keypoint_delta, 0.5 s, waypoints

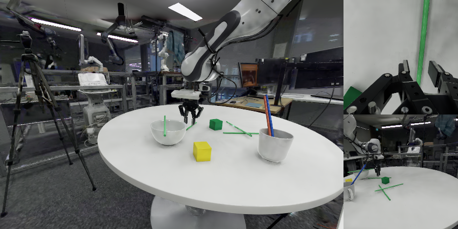R 99 229 683, 0 100 -1, -85 0 53, 35. Camera 271, 0 26 97, 100 -1 0

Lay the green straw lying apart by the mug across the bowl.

R491516512503501498495501503
